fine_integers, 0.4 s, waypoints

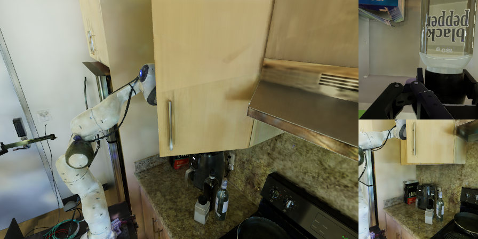R 618 -79 853, 98 6 -21, -7 100 -3, 53. Camera 78 -812 1056, 41 81 -42, 89 -46 0
61833,-7906,85276,-807,17820,278,5292

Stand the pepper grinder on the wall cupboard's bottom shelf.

70043,-9018,84891,-132,17973,145,1287
